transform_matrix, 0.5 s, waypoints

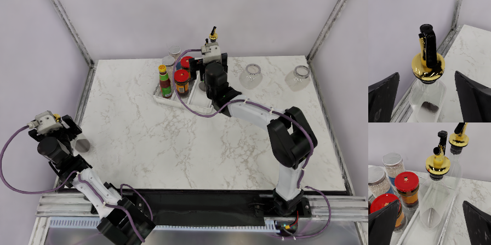R 498 -35 244, 99 13 -8, 13 -99 6, 84. L 238 495 231, 88 48 -2, 48 -88 1, 75. Camera -174 0 949, 49 6 -87, 2 -100 -5
right matrix: 0.069 0.134 0.989 0.498 0.065 -0.989 0.130 -0.035 0.995 0.056 -0.077 0.244; gripper: 0.084
left matrix: 0.013 0.481 0.877 0.238 0.023 -0.877 0.480 0.495 1.000 0.014 -0.022 0.231; gripper: 0.075

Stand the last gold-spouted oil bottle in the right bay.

right matrix: 0.057 0.137 0.989 0.472 0.026 -0.990 0.136 -0.089 0.998 0.018 -0.060 0.299; gripper: 0.085
left matrix: 0.006 0.484 0.875 0.239 0.005 -0.875 0.484 0.494 1.000 0.002 -0.007 0.234; gripper: 0.076
